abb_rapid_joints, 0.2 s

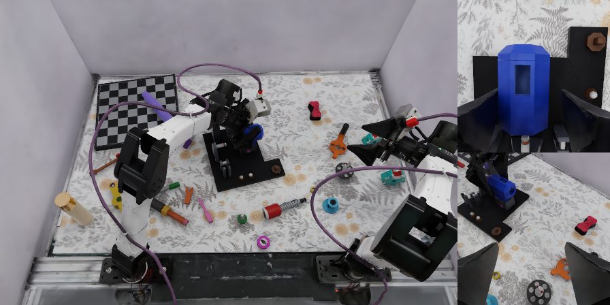R joints -36 75 52 -31 -84 -54, 302 -319 234, 63 77 -9, 77 -63 0, 79. L joints -32 121 96 -31 27 33, 401 -19 100, 19 -66 -73, -96 -28 0, 73. Camera -181 24 963, 51 2 -86, 0 -100 -2
T_ROB_R: MoveAbsJ [-36.2,75.0,51.8,-31.1,-84.3,-53.6], vmax, fine, tool0;
T_ROB_R: g_MoveTo 79.3;
T_ROB_L: MoveAbsJ [-32.5,120.5,96.0,-30.7,27.1,32.9], vmax, fine, tool0;
T_ROB_L: g_MoveTo 72.7;

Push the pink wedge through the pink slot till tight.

T_ROB_R: g_MoveTo 79.9;
T_ROB_L: MoveAbsJ [-31.6,118.7,97.6,-32.8,28.6,34.3], vmax, fine, tool0;
T_ROB_L: g_MoveTo 72.5;
